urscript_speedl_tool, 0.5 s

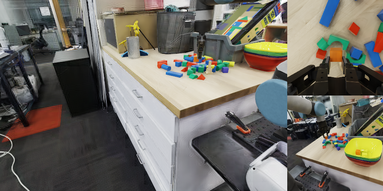R 268 194 757, 0 100 0, 27 0 96, 23. Camera 303, -3 47 88, 100 6 0

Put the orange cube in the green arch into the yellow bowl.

speedl(in_tool([-0.106, 0.043, -0.076, 0.00, 0.00, -0.11]), a=5)
rq_move(255)
